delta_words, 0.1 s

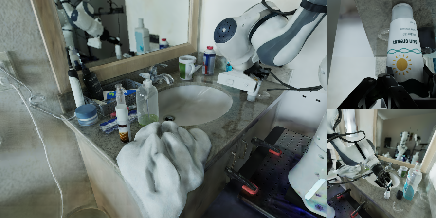R 365 291 743, 59 61 53, -68 3 73, 42. Camera 392, -1 50 86, 100 2 0

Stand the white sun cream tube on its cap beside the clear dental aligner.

R open 40
